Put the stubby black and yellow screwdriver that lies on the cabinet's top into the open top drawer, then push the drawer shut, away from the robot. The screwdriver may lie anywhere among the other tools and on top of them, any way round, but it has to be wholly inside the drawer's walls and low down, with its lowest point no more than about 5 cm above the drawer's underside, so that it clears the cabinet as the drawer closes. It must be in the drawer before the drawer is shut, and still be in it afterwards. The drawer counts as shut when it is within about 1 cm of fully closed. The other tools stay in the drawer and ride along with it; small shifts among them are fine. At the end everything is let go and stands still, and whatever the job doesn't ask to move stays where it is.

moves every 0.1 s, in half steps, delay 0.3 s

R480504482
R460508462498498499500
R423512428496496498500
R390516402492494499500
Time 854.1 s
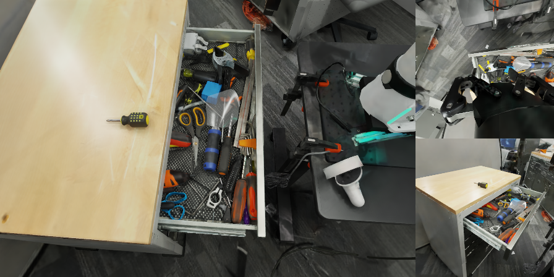C565 R537611392496599517479515404083e644498350

R365520385490494498500
R354526377488494497500
R347530376489496495500
R345532376489496495500
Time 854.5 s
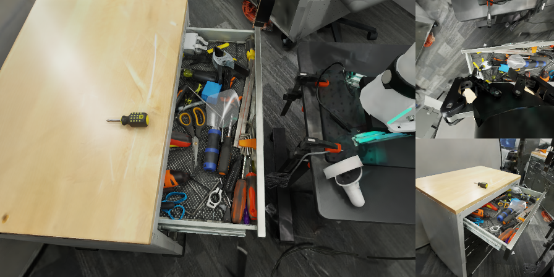C565 R529612382496599516482515403083e637497352

R345532376489496495500
R345530376489496495500
R345530376487496494500
R346528374488496492500
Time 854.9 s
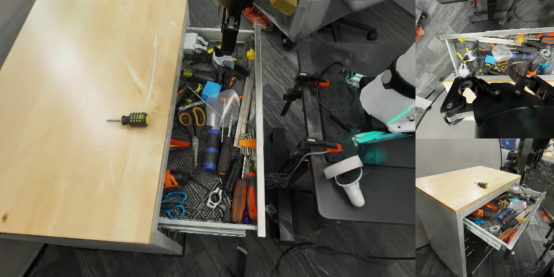C565 R510615363496599512487511401083e619496353

R348534379488496492500
R349540382489496491500
R357550398489498491500
R365558415491498491500
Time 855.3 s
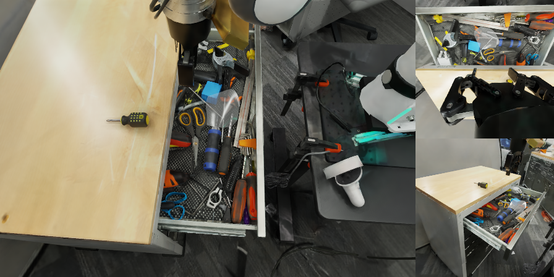C565 R489619345496600507492507401083e598501353

R387558440493498492500
R406552460493500490500
R437532478497500492500
R462512487498500495500
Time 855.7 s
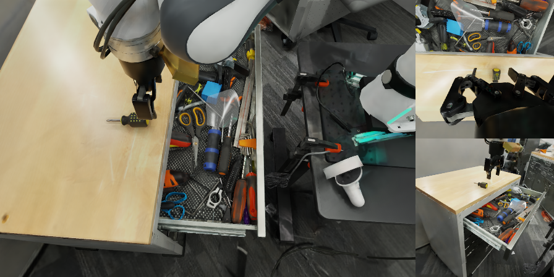C565 R471626330497600502496502400083e579510352

R479498493
R491490496
R495488496
R497490497
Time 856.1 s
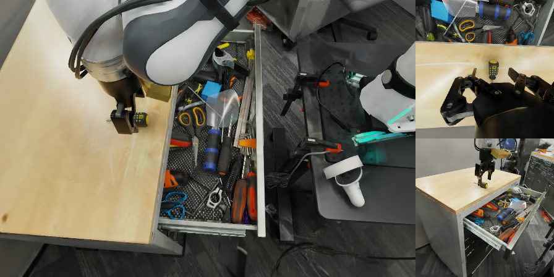C565 R462633327498600500496500400083e569518351

R497494497
hold
hold
hold
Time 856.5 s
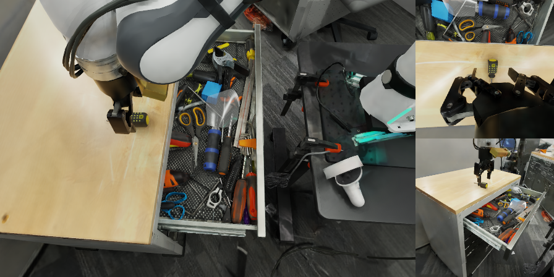C565 R461631326499600500496500400083e569519351

hold
hold
hold
hold
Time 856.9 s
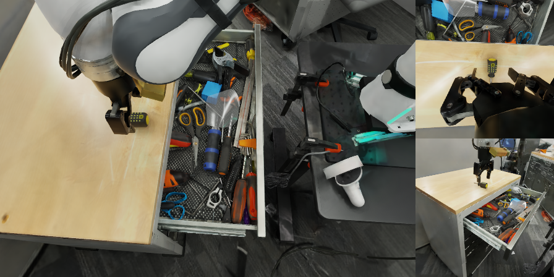C565 R461632326500600500496500400083e568519351

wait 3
R503524499500502500483
R503552497500504500483
R503550497500504500460
R499542497499504502460
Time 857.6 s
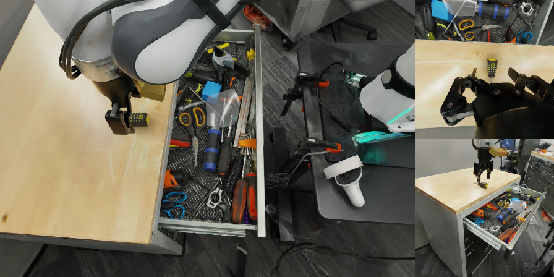C565 R461632326500600500496500400082e568520351

R496524498500504504460
R494510499500504504460
R494502499502504505460
R494502499502504505462
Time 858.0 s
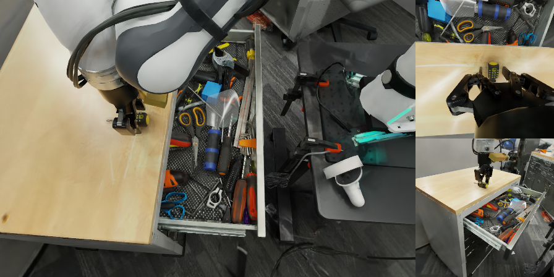C565 R462638326503600500496500400051e566522351

R496502500500504504470
R499502502501502503471
R500504504501502503471
R503504503
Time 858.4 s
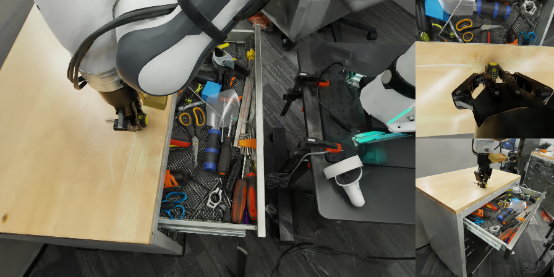C565 R461638325501600499495499400029e566522351

R503502503
R505502502
R507502503
R507476503502488501490
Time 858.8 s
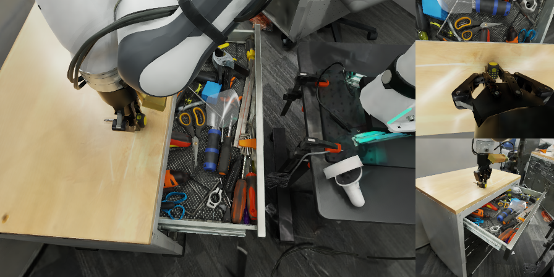C565 R460638325500600499494499400029e566522351

R509450504501478503490
R520432509500452509490
R533418515499432513490
R561428525502416516490
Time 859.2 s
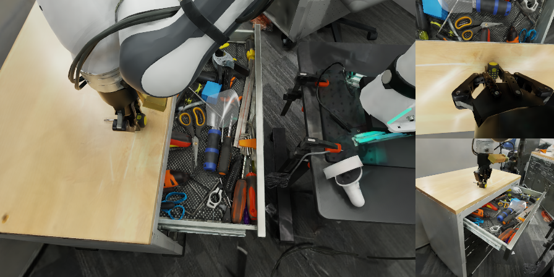C565 R460638326499600500496500400029e567521351

R582444537503410517490
R602464546505406518490
R616476550508406517490
R619482552511406518490
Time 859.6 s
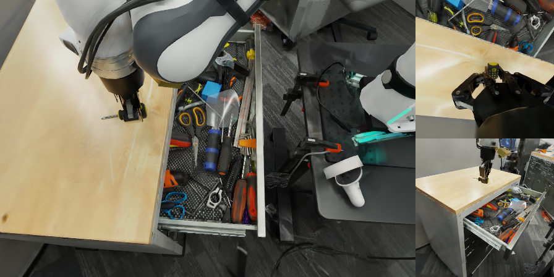C565 R463630327493600499527501404029e573515352

R620482550513406519490
R610488543515406520490
R599496538516406518490
R577514528518408519490
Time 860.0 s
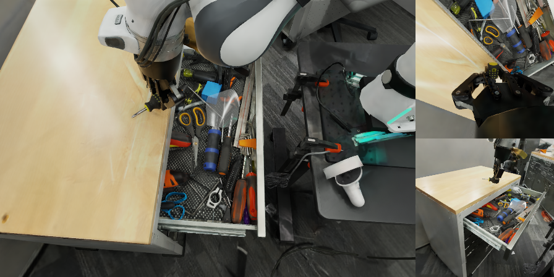C565 R477629335485599499567509426029e586506355

R556532523520408518490
R530544511519416515490
R508552506518424513490
R492534503513448510490
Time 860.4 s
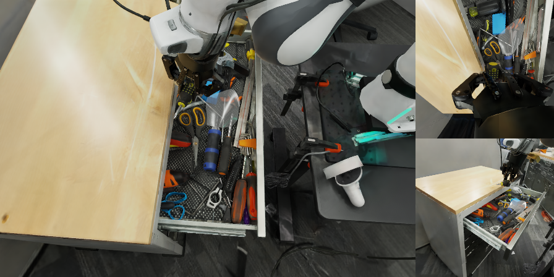C565 R490631340478598498590520461029e597501354

R482518501506470507490
R477504503502484505490
R476494505501490503490
R476492505501494503490
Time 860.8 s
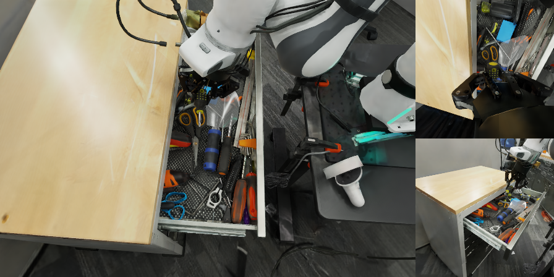C565 R496640341472596498596528499029e596501355

R478492505
R479492504
R480494500
R486498496
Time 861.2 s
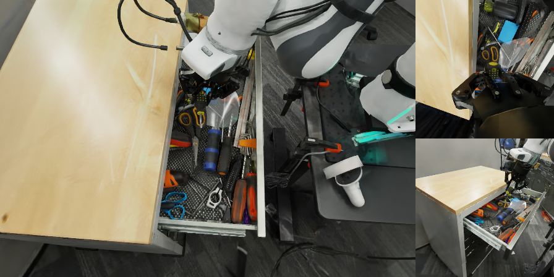C565 R496640342472596497596529504029e595502356

R494502495
R500504496
R503504499
hold
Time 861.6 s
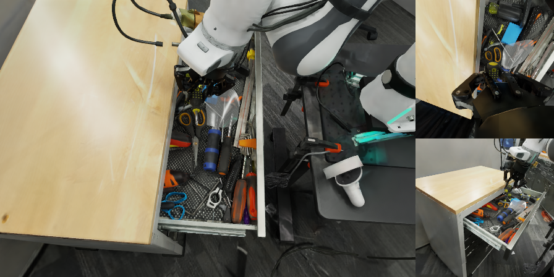C565 R493639342470595497595530505029e595502356

hold
hold
hold
hold
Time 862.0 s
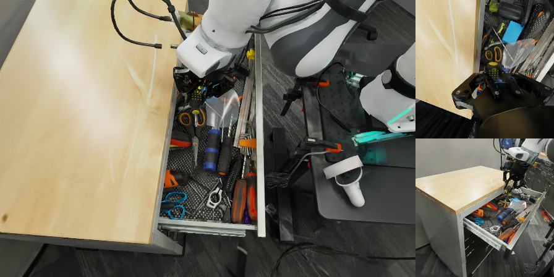C565 R493640342471596497595529505029e594502356

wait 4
R500520500
R497542501
R493576501
R486606498
R482612492
R479608488
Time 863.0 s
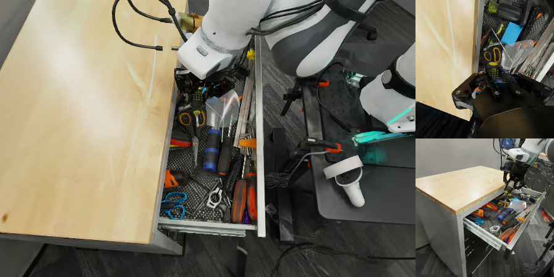C565 R494642342472596498596528506029e592503357

R480586487
R482566487
R483548488498500505490
R487540490498500505490
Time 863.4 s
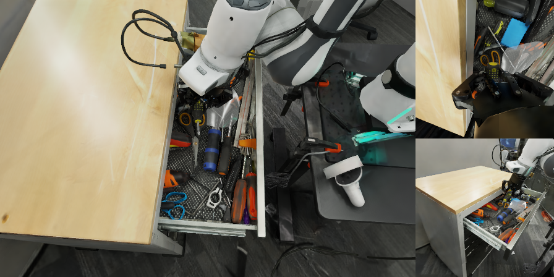C565 R493656343473596498596527506029e581509357

R489526491498500505490
R491518491498502505490
R493512492498502505514
R495508491498502505514
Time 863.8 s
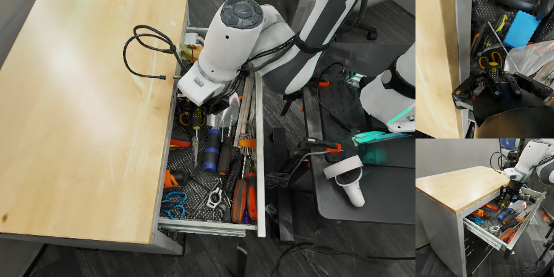C565 R492663343473596498596527506029e575514356

R495506491496502505514
R495506491496500505508
R497506492
R497506492
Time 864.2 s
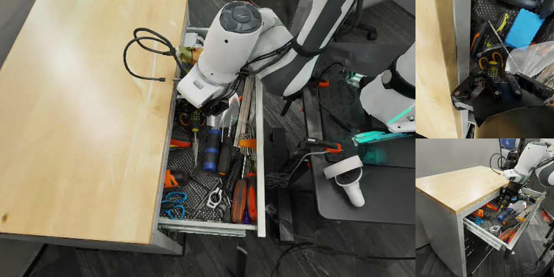C565 R492664343473596499596527506038e573515355

R499506493
R501506498
hold
hold
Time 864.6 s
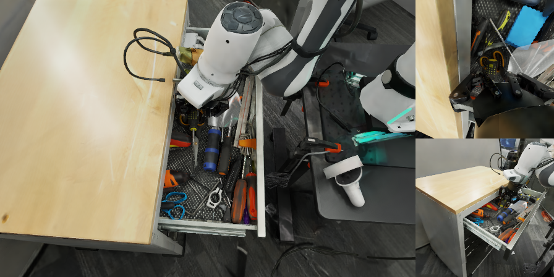C565 R491664342471596498596529506042e573515355

hold
hold
hold
hold
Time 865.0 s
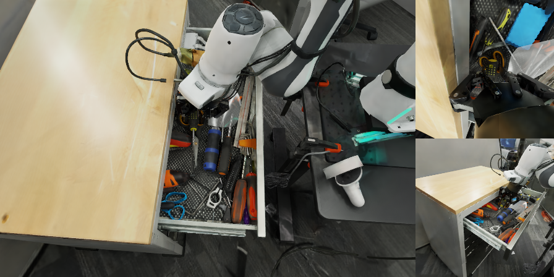C565 R491665342471596497595529505042e572516355

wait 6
R506472501
R511446500
R533418500496514498500
R559400500494526493500
R599406503488552488460
R631418502483570484460
R659444502480582480460
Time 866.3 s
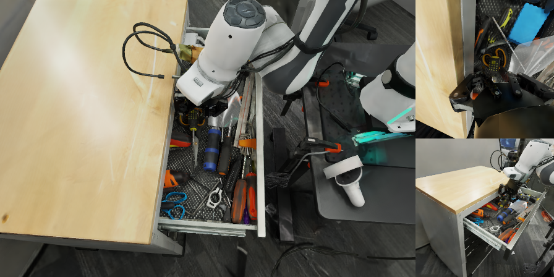C565 R490660341469595496595531502042e576513356

R675466502480586480469
R680480504483588479477
R678486508485590480486
R674488508486590478494
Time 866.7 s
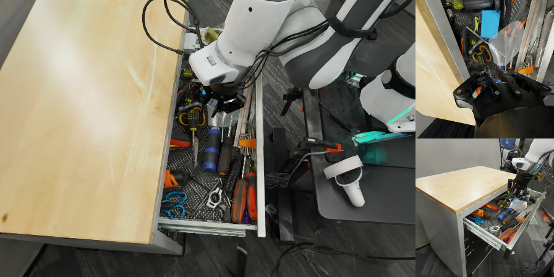C565 R504650339474596495591524467018e591504355

R669486504488590479500
R656494500489590480500
R641504500491590481500
R609534501495592482500
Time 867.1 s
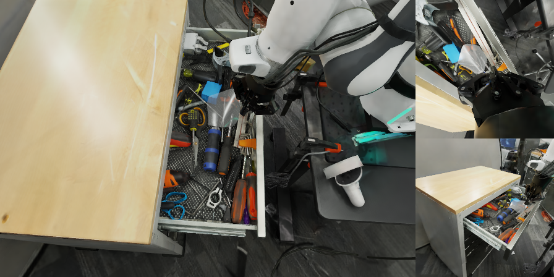C565 R527650339482598496569510428000e606498351

R582560504495592482500
R541574505496580485500
R507580508497570488500
R478568505494546493500
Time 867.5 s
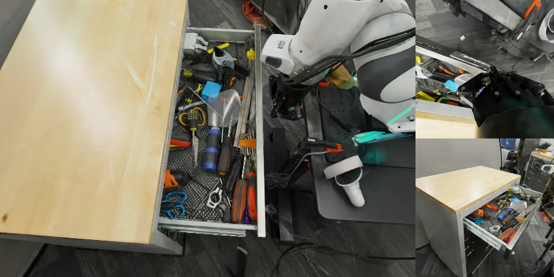C565 R545652338490599498529501404000e616497349

R456552500493530497500e382532552
R441536500493518501500
R435524499495510502500
R421516495497504507500
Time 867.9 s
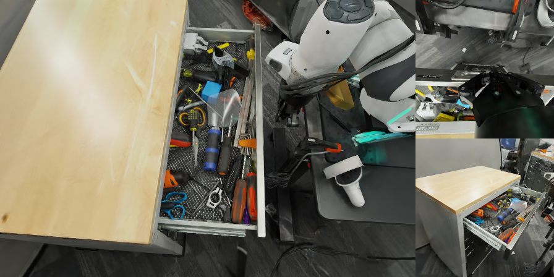C565 R549659339493600501501501400000e607498350

R408510496498502510500
R380506499496500514500
R348500502495500520500
R325498505496500524500
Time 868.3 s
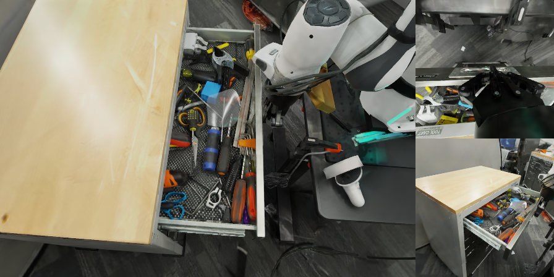C565 R541663340491600499494499400000e596501355

R311496505495500526500
R309496506497500525500
R311496507497500525500
R318496506497500525500
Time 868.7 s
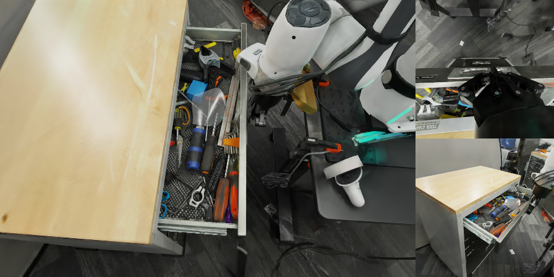C565 R528663341486599499494498400000e590504356

R324496506497500525500
R347496504497498521500
R369496504499498517500
R389496503499498513500
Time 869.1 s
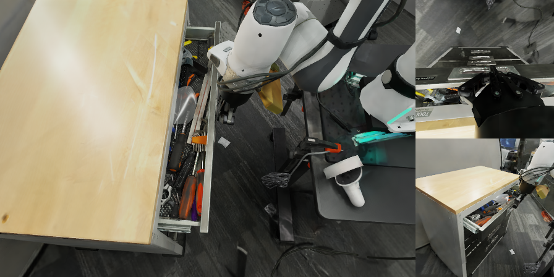C565 R507663342477597498493497400000e581509356

R407496502499498508500
R429498501499498506500
R447498500
R461498500
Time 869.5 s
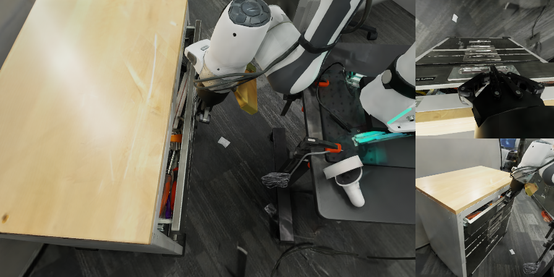C565 R493662343471596498493496400000e575513356

R468498499
R471498500
R472498498
R474498499
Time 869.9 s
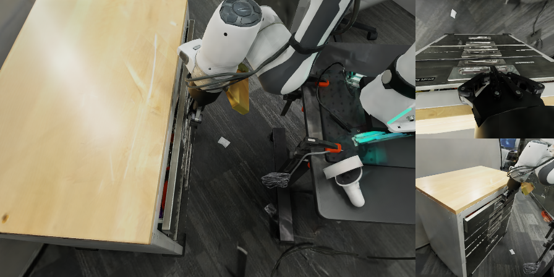C565 R489662343469595498493495400000e573515356

R477498498
R478498499
R483498499
R486498498
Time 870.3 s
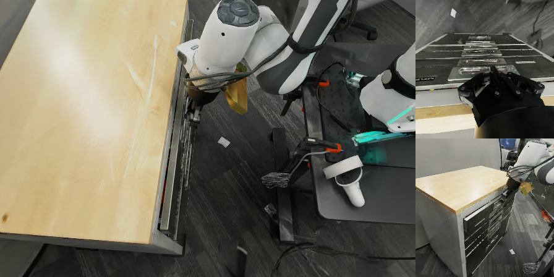C565 R488662343469595498493496400000e573515356

R487498499
R490500498
R490498498
R490498498
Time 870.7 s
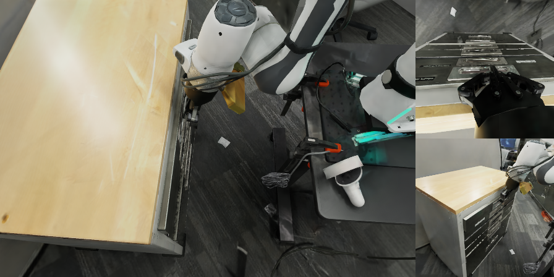C565 R486662343469595498494496400000e573515357

R490498498
R490498498
R490498498
R490498498
R490498498
R490498498
R490498498
R512496497500500500540
R533492495500500500540
R562474495500500500540
R590454495500500500540
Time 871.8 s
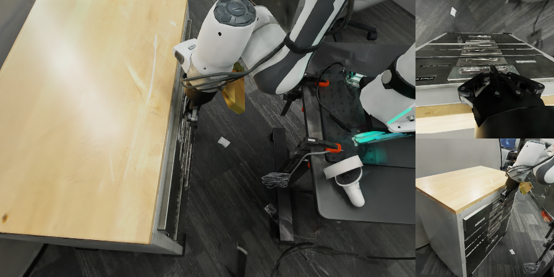C565 R486662343469595498494496400001e573515357

R604448498500500500540
R611446502501502498540
R594460505501502498540
R576476506501502498540
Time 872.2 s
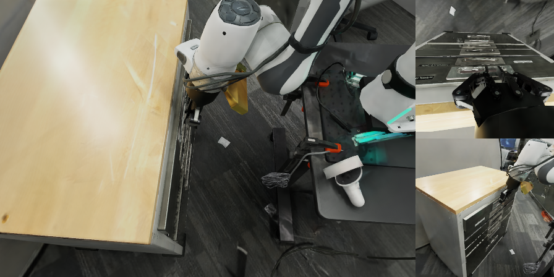C565 R488660341468595497495495400030e575514356

R563488506499502497533
R553496504500502496524
R549500504500502496517
R547500503499502497508
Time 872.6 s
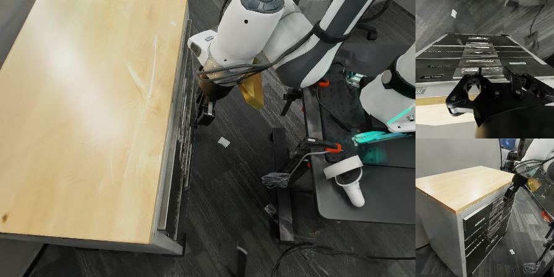C565 R495654341467594497495496400063e582508356

R542500504
R533500504
R521500503
R508500501
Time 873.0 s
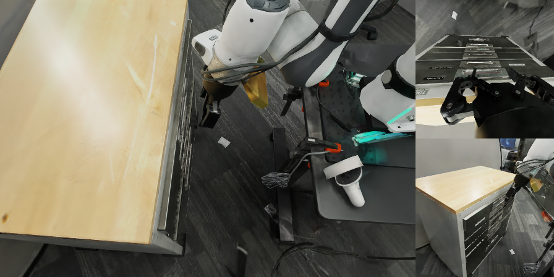C565 R498654341468595497495495400083e584507356

hold
R496502498
R495502498
R495504498
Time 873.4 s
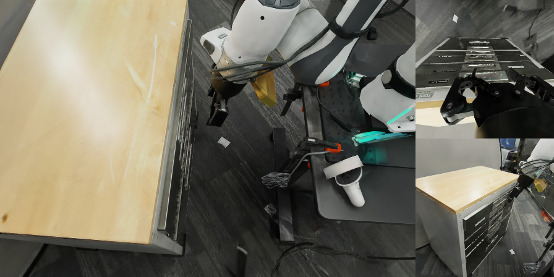C565 R502654342469595497495495400083e586506356

R495504498
R496504498
R496504500
R496504500
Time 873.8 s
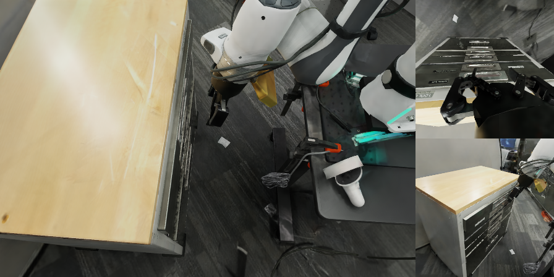C565 R502654342468595497494495400083e586506356

R496504500
R496504500
R496504500
R496504500
R496504500
R498504499
R498502499
hold
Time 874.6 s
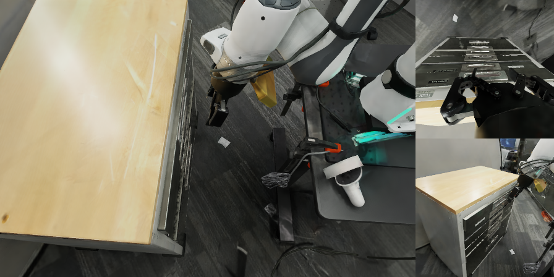C565 R501654342468595497494495400083e586506355

hold
hold
hold
hold
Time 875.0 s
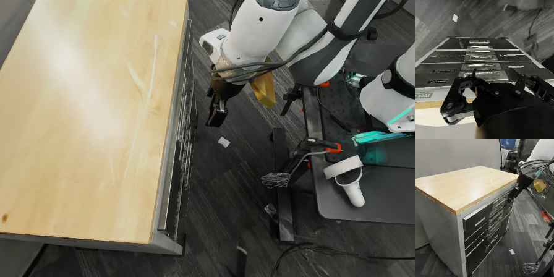C565 R501654342468595497494495400083e585507355

done
